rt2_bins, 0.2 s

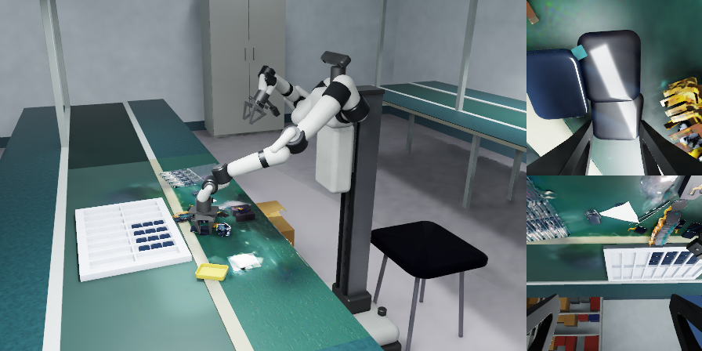R 274 -247 341, 55 1 -83, 1 100 1, 89. L 563 89 12, 0 -1 -100, -92 39 0, 37. Camera 926 1692 829, -33 -88 -34, -94 35 0

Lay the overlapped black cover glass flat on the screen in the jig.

0 128 128 128 128 128 128 2 127 128 128 127 129 129 160
